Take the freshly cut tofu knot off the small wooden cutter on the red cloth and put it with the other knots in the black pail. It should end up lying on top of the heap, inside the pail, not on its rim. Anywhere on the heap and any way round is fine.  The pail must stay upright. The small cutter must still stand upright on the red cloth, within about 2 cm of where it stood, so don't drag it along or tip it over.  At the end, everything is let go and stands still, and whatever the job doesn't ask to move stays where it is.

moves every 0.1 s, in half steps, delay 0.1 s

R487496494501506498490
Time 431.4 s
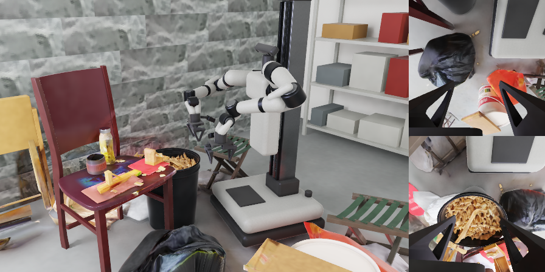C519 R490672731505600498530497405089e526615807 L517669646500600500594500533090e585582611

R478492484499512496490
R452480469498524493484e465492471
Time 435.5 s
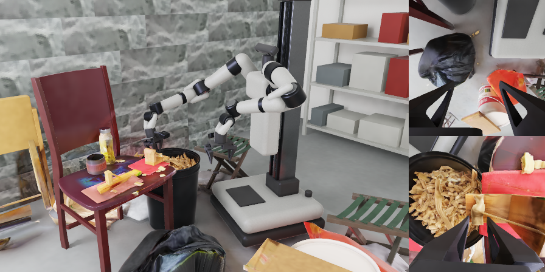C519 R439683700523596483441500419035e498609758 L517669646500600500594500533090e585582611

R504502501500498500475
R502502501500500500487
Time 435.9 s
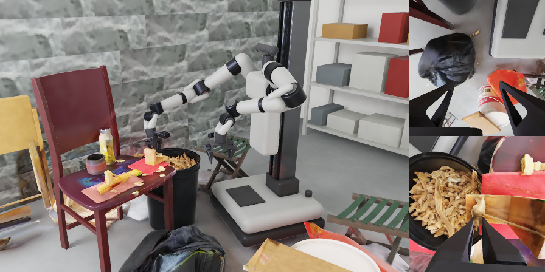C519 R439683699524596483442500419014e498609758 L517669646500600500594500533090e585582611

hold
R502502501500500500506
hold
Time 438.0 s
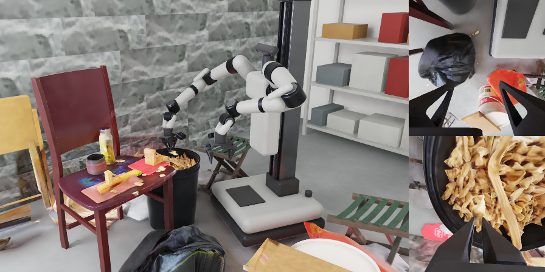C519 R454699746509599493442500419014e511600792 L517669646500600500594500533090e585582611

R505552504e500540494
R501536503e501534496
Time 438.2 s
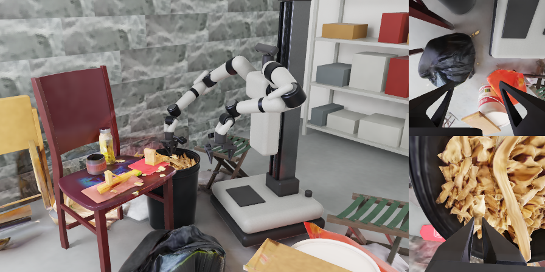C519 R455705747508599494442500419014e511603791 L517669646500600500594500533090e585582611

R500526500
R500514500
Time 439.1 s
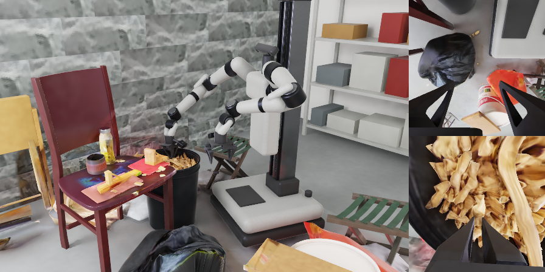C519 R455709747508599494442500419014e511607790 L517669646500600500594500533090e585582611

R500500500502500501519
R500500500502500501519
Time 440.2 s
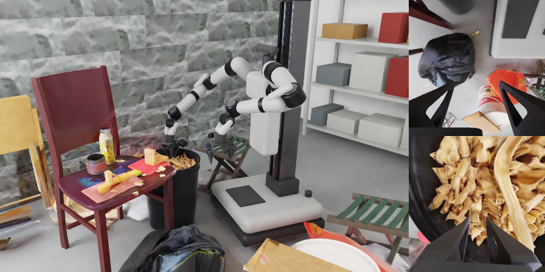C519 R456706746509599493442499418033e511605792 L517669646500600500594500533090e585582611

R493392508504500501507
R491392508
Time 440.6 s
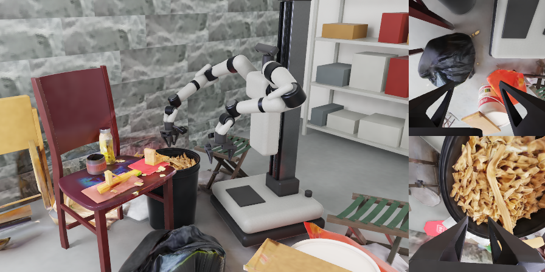C519 R455687745508599494443499418039e514594796 L517669646500600500594500533090e585582611

R504478508
R506496506
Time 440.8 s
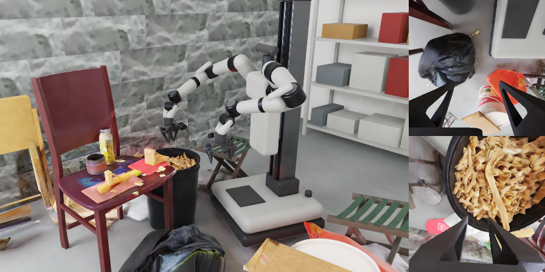C519 R454682746508600494443499418040e514591797 L517669646500600500594500533090e585582611

R505500504
R503500503
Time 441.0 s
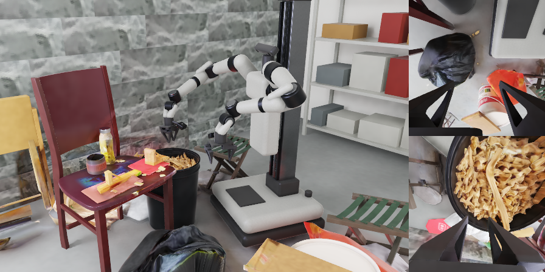C519 R454682746508600494443500418040e514591797 L517669646500600500594500533090e585582611

R503500503
hold
hold
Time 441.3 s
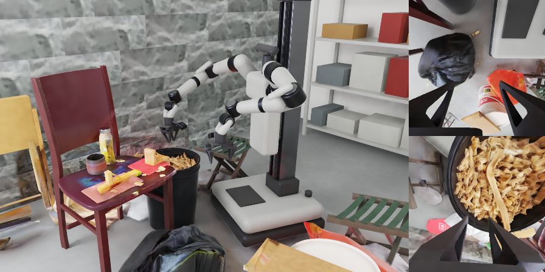C519 R455682746508600495443500418040e515591797 L517669646500600500594500533090e585582611

hold
hold
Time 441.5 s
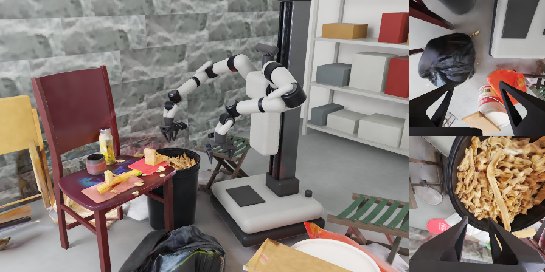C519 R455682746508600495442500418040e515591797 L517669646500600500594500533090e585582611

hold
hold
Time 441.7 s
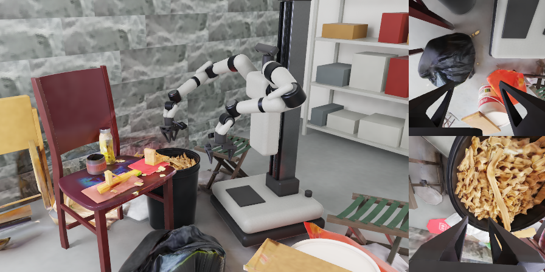C519 R455682746508600495442501418040e515591797 L517669646500600500594500533090e585582611

hold
hold
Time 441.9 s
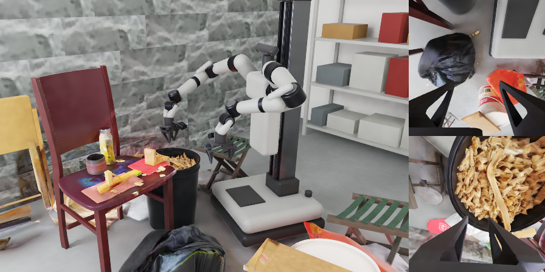C519 R455682746508600495442501418040e515591797 L517669646500600500594500533090e585582611

hold
hold
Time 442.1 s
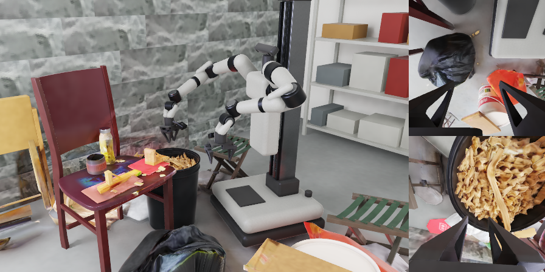C519 R455682746508600495442501418040e515591797 L517669646500600500594500533090e585582611

hold
hold
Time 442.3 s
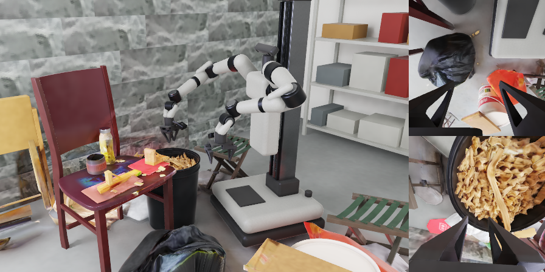C519 R455682746508600495442501418040e515591797 L517669646500600500594500533090e585582611

hold
hold
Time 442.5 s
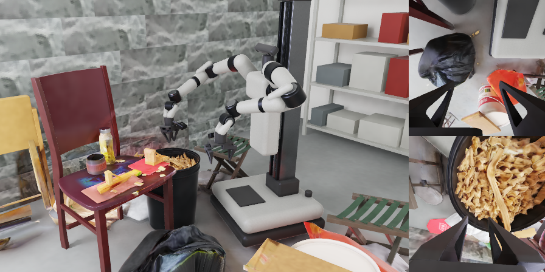C519 R455682746508600495442501418040e515591797 L517669646500600500594500533090e585582611

done
